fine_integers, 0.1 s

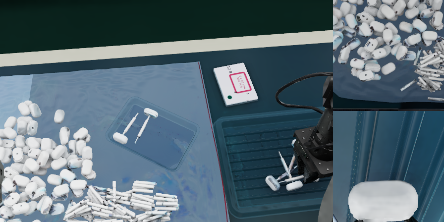R 340 -321 25, -18 10 -98, -97 -20 16, 21. L 274 229 312, 45 0 -90, 0 -100 0, 94. Camera 55 -13 805, 51 -5 -86, -9 -100 0
34014,-32077,2463,23818,-19600,-3118,2129,27415,22859,31187,30537,41,7184,9400

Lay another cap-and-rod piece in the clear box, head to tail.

34014,-32077,2463,23811,-19592,-3133,1530,27408,22856,31196,30538,32,7187,9400
